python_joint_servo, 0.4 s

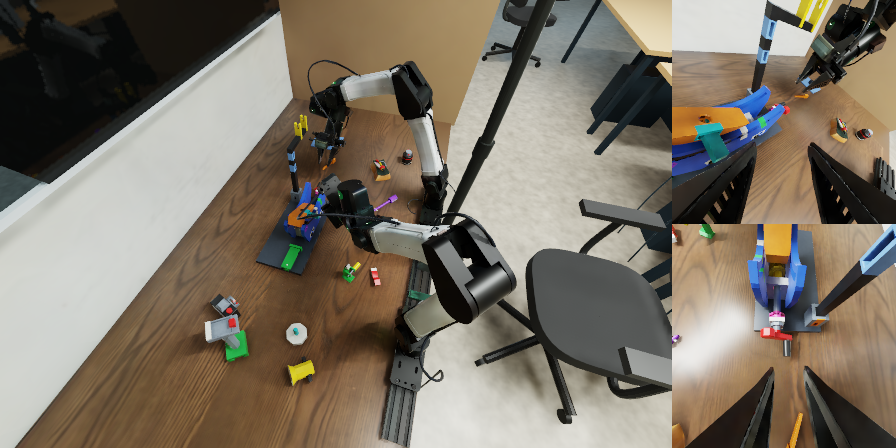R joints -14 118 95 -69 -38 -107, 398 -238 120, 11 60 -79, 99 0 13, 30. L joints -41 80 37 17 12 -20, 293 -42 169, 55 -72 -42, -62 -69 38, 52. Camera 117 508 782, 19 -59 -79, -95 -31 0
right.servo_j([-0.240, 2.055, 1.659, -1.212, -0.664, -1.866])
right.gripper.move(0.030)
left.servo_j([-0.710, 1.389, 0.653, 0.299, 0.201, -0.344])
left.gripper.move(0.052)

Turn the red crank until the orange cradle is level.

right.servo_j([-0.235, 2.196, 1.704, -1.223, -0.684, -1.864])
left.gripper.move(0.053)
